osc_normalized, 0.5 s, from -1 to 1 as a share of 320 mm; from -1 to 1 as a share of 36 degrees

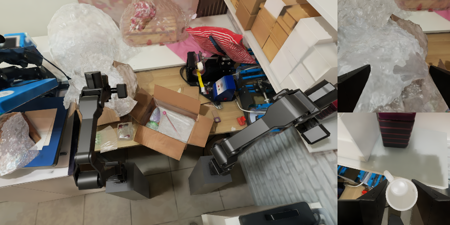R 75 -476 398, 21 -67 -71, -95 -31 1, 31. L 359 248 274, 76 -1 -65, -1 -100 1, 86. Camera -174 4 952, 49 -3 -87, -8 -100 -1

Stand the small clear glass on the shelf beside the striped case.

[0.068, -0.236, -0.108, 0.247, 0.074, -0.001, 0.41, 0.000, 0.000, 0.000, 0.000, 0.000, 0.000, -1.00]
